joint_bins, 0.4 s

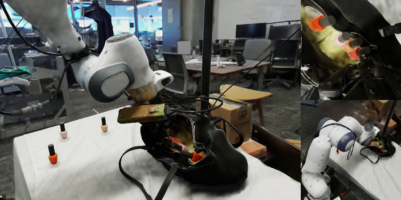R joints -3 29 6 -119 5 173 -42, 689 28 102, 42 6 -91, -57 80 -21, 17. Camera 319 -477 421, 51 80 -31, 84 -55 -4

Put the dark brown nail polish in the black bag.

127 127 129 127 127 128 129 1
